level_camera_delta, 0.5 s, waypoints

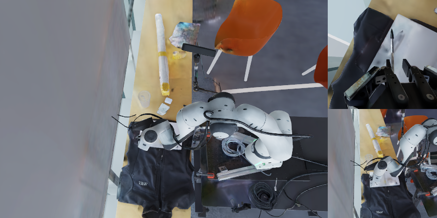R -120 1511 570, -15 91 38, 93 0 37, 30. Camera 1590, 0 89 45, 100 0 0

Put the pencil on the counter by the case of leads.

R486542529500500500501
